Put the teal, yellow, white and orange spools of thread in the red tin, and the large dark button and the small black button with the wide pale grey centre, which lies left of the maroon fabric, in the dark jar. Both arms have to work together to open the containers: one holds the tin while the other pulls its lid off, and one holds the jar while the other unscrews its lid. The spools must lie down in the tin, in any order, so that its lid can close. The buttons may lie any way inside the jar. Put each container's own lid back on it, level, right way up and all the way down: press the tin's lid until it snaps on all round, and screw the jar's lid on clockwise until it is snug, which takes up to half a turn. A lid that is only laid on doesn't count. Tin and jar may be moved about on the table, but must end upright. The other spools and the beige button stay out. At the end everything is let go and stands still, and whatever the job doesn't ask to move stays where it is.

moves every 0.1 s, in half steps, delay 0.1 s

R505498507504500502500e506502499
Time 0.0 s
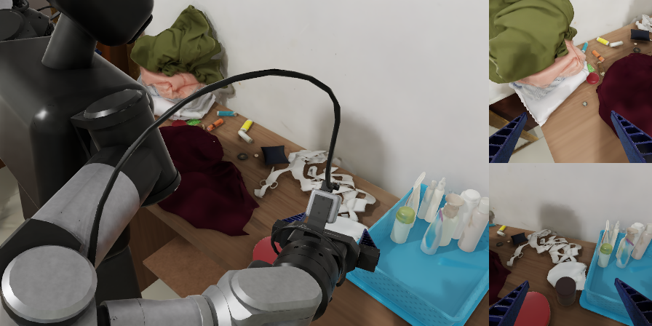C539 R540644386540528587591497459104e453597310 L403645537578557526532500405103e318605462

R517490528511504507500e521506496
R530480556522508517500e541512495
R537476581531508526500e563518495
R541476595534508534500e581520499
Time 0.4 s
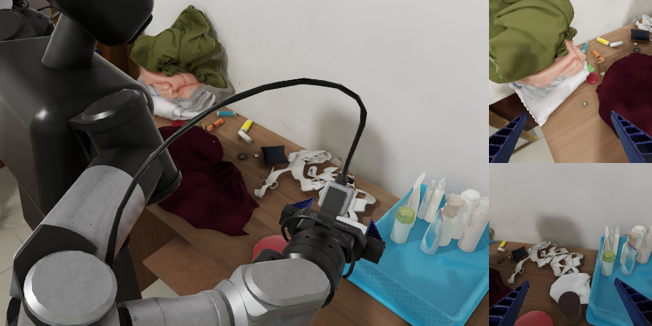C539 R545641394542521588589511455104e459598310 L403645537578557526532500405103e318605462

R540482607535510544500e592516507
R533492617530510552500e599512514
R519510617523508559500e602506522
R505524613515508562500e601496532
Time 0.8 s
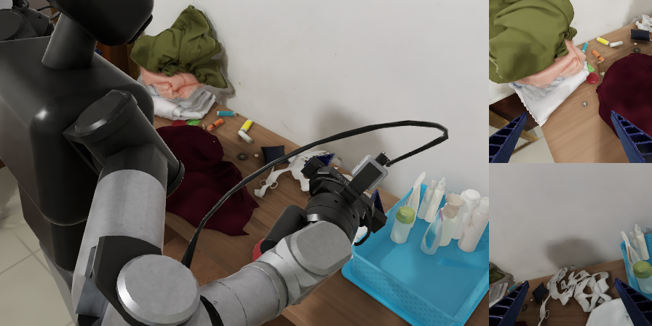C539 R554639419544516588569557455104e480600313 L403645537578557526532500405103e318605462

R488540603505508563500e594486539
R474548588495508558500e584480542
R464556566488508553500e572476543
R460554548485506545500e560472541
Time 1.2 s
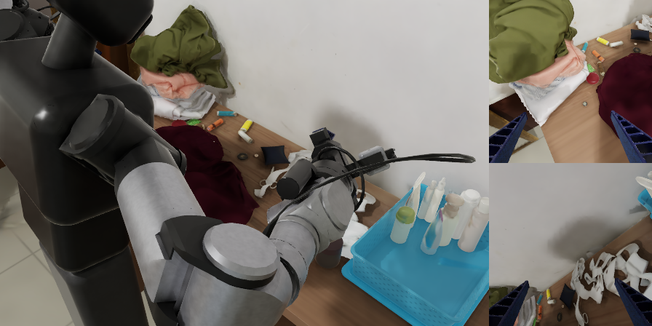C539 R550650437539537584533580450104e497597320 L403645537578557526532500405103e318605462

R464548530484506534500e546472538
R470538517485504526500e531478528
R481522508490502515500e518488516
R494506503e505496507
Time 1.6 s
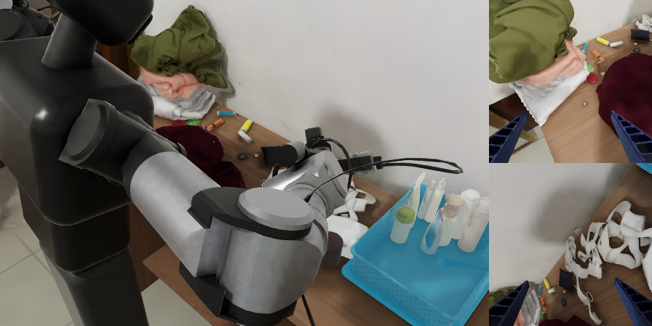C539 R545658441534552578514579441104e505593326 L403645537578557526532500405103e318605462

hold
hold
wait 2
R500504498498502502500e502500502
R505516493493508509500e505500505
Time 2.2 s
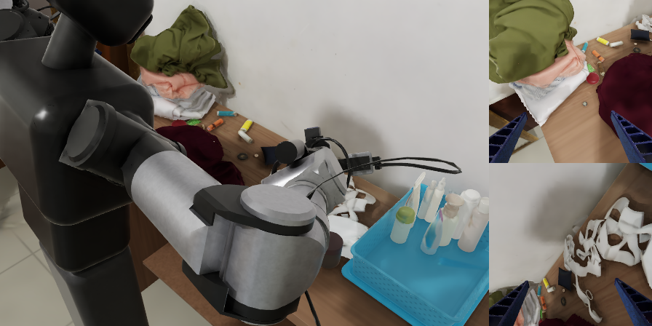C539 R545658441534553578514579440104e506593327 L403645537578557526532500405103e318605462

R508532485488516519500e511502509
R507548475483522524500e515502514
R500558464476528531500e518500516
R492564451472532537500e520498520
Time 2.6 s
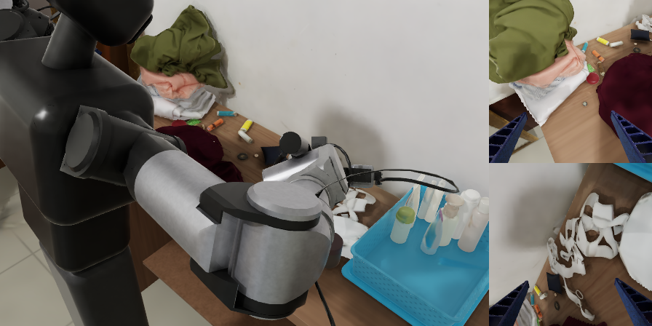C539 R545667436534566567493572431104e508593329 L403645537578557526532500405103e318605462

R481562439467532538500e520496520
R466558428461532540500e518492522
R457544420459530538500e518488522
R451530416460528536500e514486518
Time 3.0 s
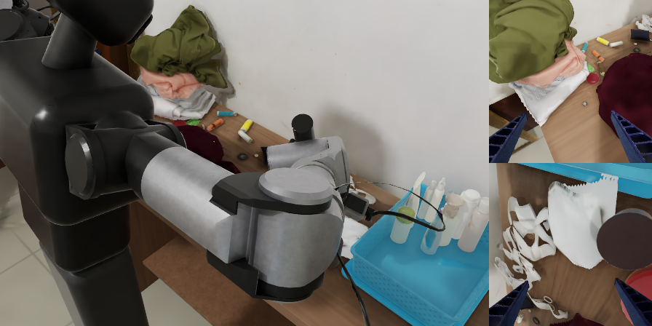C539 R538681420521592534453540421104e512591334 L403645537578557526532500405103e318605462

R447516415460526532500e510486515
R448502424465522526500e507486513
R455494434471516523500e505486511
R466492450478512518500e503490506
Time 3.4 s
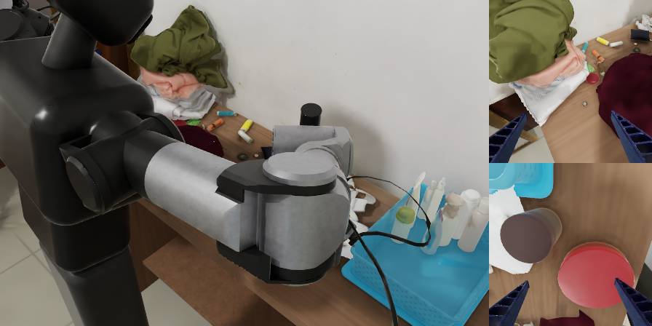C539 R526682403503600506435506425104e514589337 L403645537578557526532500405103e318605462

R483494472487508509500e502494504
R495498491496504504500e502498502
hold
hold
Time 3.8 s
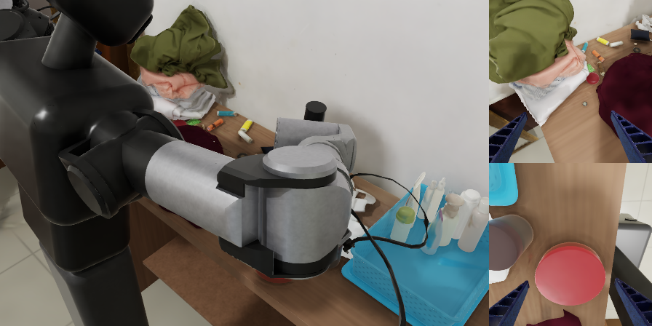C539 R524682399499600500432499427104e514588337 L403645537578557526532500405103e318605462

hold
hold
L502504498498500500500e500504502
L513514491493500495500e502518504
L528528481485500490500e503538510
